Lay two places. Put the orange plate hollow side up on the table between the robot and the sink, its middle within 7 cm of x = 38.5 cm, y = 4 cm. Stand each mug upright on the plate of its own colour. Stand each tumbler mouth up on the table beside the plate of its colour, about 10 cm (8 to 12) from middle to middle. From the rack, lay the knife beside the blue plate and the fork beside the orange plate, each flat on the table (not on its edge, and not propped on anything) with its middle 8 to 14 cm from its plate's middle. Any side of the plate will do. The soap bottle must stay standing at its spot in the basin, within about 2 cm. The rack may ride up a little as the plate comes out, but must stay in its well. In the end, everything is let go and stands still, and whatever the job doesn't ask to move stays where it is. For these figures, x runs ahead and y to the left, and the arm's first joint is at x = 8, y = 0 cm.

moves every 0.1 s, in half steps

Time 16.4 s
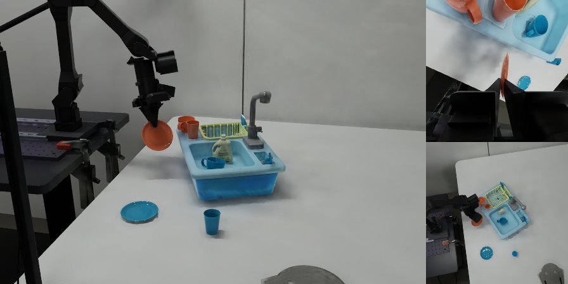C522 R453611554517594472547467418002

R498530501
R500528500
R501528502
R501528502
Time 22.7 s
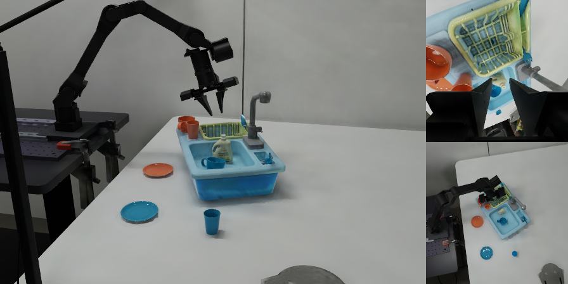C522 R505605570530593479594468489031

R595516500492472501500
R586520500492474501500
R576520497492474501500
R565522495494476500500
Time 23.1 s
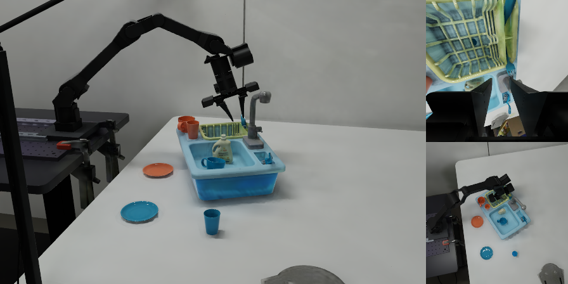C522 R522610570532593481595469508031

R554520495494480500500
R542518496496484500500
R531512496496488500500
R518508497498492501500
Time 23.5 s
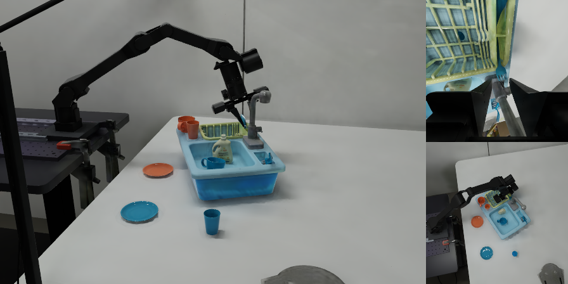C522 R529613569534592482593469518031

R507502497
hold
hold
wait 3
R506510498
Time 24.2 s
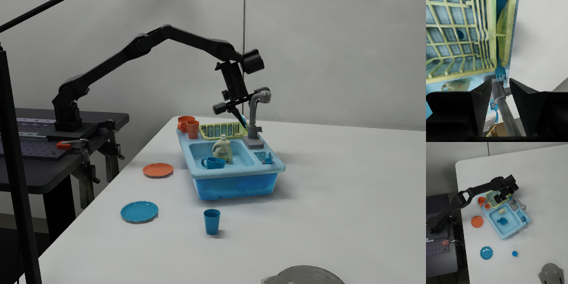C522 R530614569534592482593470520031

R512518493498500496500
R514526492
R512526493
R510522492
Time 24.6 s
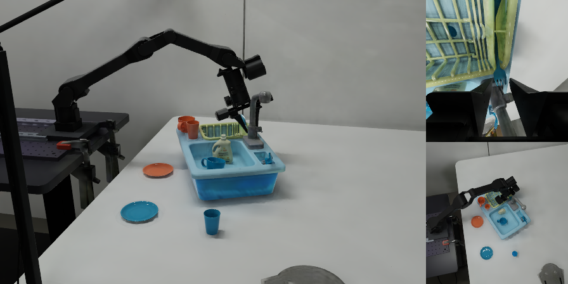C522 R532619568535592482593469520031

R507516495501500497495
R506510498501500497495
R502506499500500500494
R501500497500500500494
